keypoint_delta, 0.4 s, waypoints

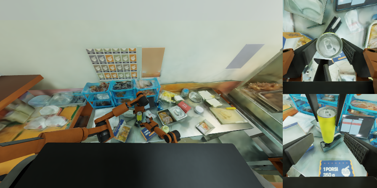R 20 738 358, -46 58 68, 83 1 55, 71. L -17 732 407, -2 100 7, 97 0 24, 52. Base. Camera 961, 0 73 69, 100 -1 0

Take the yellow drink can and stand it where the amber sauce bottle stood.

R460546544497501498504501503 L500500500460500490540500509 B500500500
